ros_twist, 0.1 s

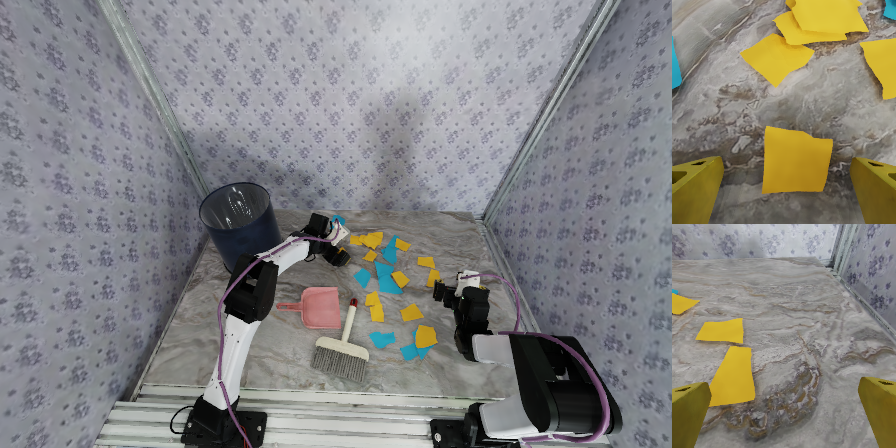R 375 -345 76, 90 -22 -39, -20 -98 7, 93. L 542 39 23, 42 -49 -76, -76 -65 0, 79. Camera -65 9 831, 68 4 -73, 4 -100 -2

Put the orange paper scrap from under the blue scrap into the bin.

right_twist: {linear: {x: 0.000, y: 0.000, z: 0.000}, angular: {x: 0.00, y: 0.00, z: 0.00}}
right_gripper: {position: 0.093}
left_twist: {linear: {x: -0.007, y: -0.003, z: -0.024}, angular: {x: -0.01, y: 0.02, z: -0.03}}
left_gripper: {position: 0.080}
